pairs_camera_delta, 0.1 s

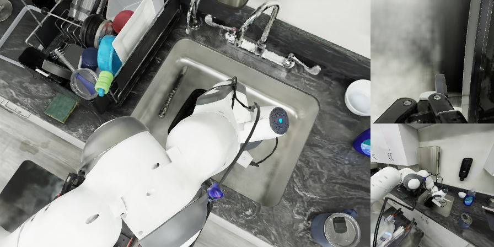R 116 21 1090, -34 9 94, -80 -55 -24, 43. Camera 943, 0 -30 -95

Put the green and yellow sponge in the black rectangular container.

position x=-3 y=+2 z=-5 rotation rx=-0.4 ry=-0.3 rz=+0.0 grip=+1
